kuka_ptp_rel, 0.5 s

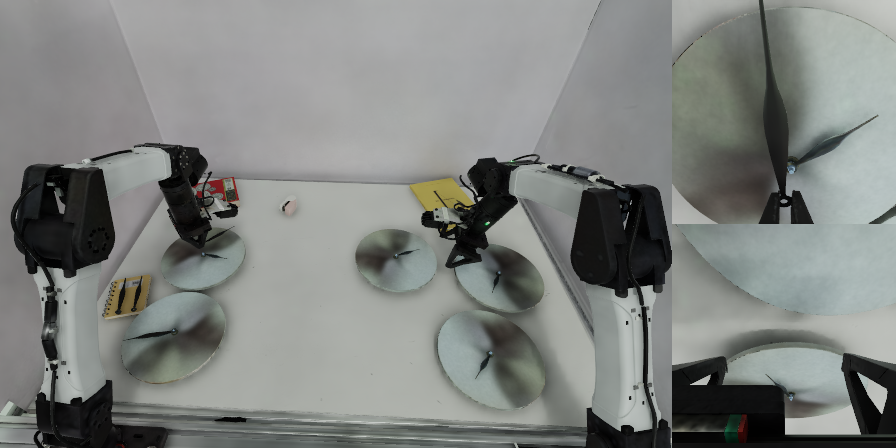R joints 12 129 107 -60 -23 -73, 443 -241 65, 3 40 -91, -100 6 0, 96. L joints -4 124 102 -66 0 46, 424 367 71, 3 0 -100, -78 -63 -2, 9. Camera -148 9 691, 73 3 -69, 5 -100 1

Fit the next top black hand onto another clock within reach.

R: PTP_REL {A1 0.06, A2 0.30, A3 0.32, A4 -0.37, A5 0.01, A6 -0.19}
L: PTP_REL {A1 0.26, A2 0.60, A3 -0.22, A4 -0.43, A5 -0.36, A6 -0.68}
L: GRIP(0.0)
